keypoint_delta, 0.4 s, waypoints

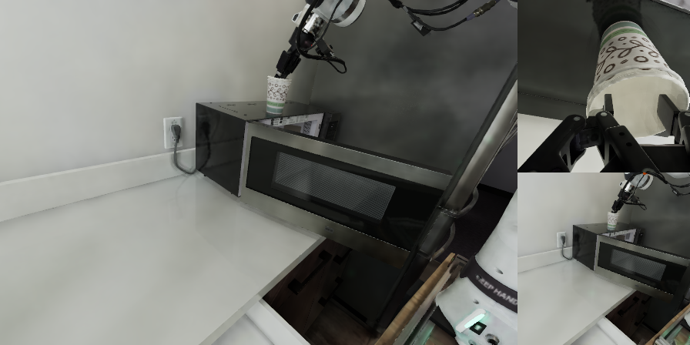R 78 31 877, -37 91 17, -44 -1 -90, 47. Camera 449, 5 42 91, 99 -12 0

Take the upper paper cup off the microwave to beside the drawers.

R502510498499498508497499499
